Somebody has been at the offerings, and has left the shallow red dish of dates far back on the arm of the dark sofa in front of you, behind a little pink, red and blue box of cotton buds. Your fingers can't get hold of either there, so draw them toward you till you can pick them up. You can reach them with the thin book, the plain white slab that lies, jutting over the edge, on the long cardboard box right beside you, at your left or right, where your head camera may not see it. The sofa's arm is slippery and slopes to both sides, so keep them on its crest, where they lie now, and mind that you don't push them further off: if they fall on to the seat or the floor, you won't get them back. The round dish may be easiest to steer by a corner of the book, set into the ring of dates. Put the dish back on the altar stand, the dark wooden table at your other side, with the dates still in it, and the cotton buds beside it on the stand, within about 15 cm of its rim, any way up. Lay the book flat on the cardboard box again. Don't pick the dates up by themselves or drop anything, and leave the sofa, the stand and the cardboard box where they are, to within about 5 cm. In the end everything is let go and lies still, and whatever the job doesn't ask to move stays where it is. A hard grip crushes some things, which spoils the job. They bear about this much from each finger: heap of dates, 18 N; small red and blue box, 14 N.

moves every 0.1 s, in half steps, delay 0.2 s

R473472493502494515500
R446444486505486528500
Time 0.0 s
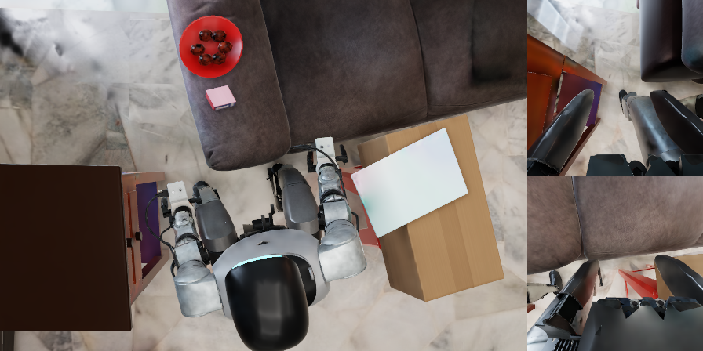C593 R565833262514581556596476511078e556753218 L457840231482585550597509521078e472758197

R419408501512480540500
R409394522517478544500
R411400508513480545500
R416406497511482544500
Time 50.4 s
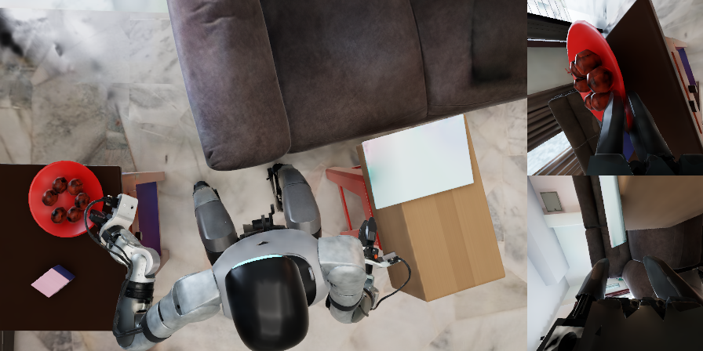C593 R585794214521528594494596473049e560741174 L414775221440572536562570464007e447734165

L475518479498490501494
L482522483498494501494
L488512489
L494512492
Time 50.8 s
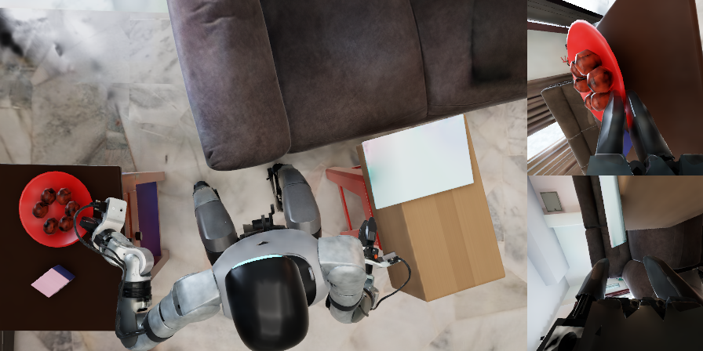C593 R585794214521528594494596473049e560741174 L409778217437572530565570470007e449735165

L497512495
L498516493
L498514493
L498514493
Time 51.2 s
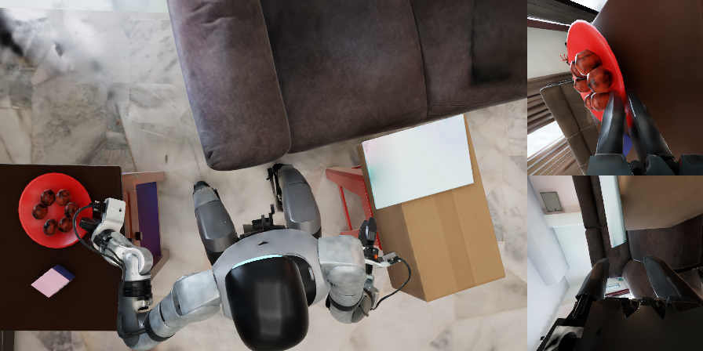C593 R585794214521528594494596473049e560741174 L408780217436571529565570471007e449736165

L498514493
L498510493
L496506493
L498504493
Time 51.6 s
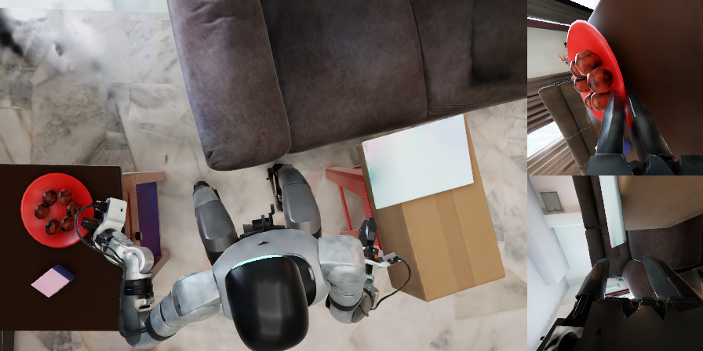C593 R585794214521528594494596473049e560741174 L408782217436571529565570471007e450737165

L500504494
L500504492
L500504492
L500504492
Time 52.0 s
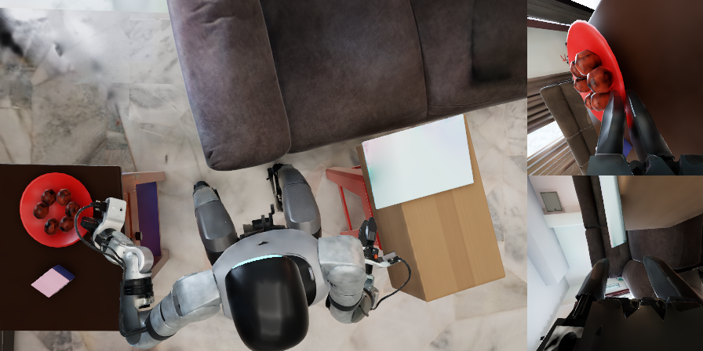C593 R585794214521528594494596473049e560741174 L408782217436571530564571471007e450738165

L500504494
L500502494
L500502494
L501502496
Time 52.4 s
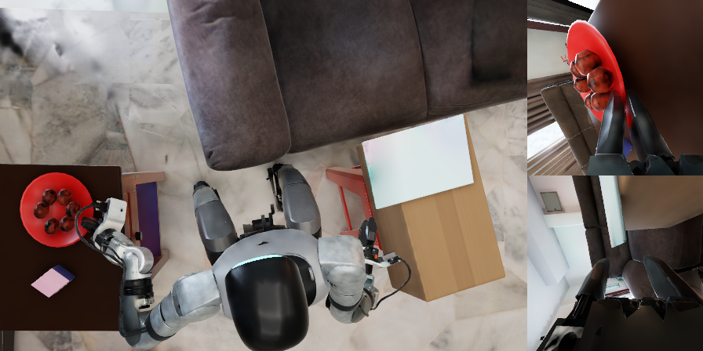C593 R585794214521528594494596473049e560741174 L408782217436571530564571470007e450737165

hold
hold
L501502498499498498520
L501502498499498498520
L500502500500500500515
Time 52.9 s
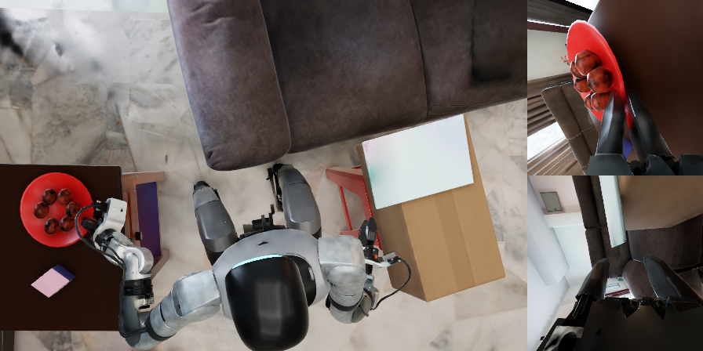C593 R585794214521528594494596473049e560741174 L408783217436571530564570469008e450737165

L501498504
L499498504
hold
hold
